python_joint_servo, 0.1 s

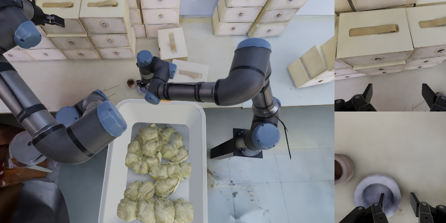R joints -15 -124 -92 -54 90 54, 295 127 21, 0 0 -100, 35 -94 0, 50. L joints -45 -53 -111 -85 70 42, 375 529 411, 47 -1 -88, -2 -100 0, 87. Camera -200 -15 1087, 31 2 -95, 9 -100 1
right.servo_j([-0.257, -2.171, -1.597, -0.948, 1.572, 0.949])
right.gripper.move(0.050)
left.servo_j([-0.790, -0.927, -1.944, -1.490, 1.224, 0.738])
left.gripper.move(0.087)

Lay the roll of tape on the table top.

right.servo_j([-0.259, -2.143, -1.581, -0.986, 1.572, 0.948])
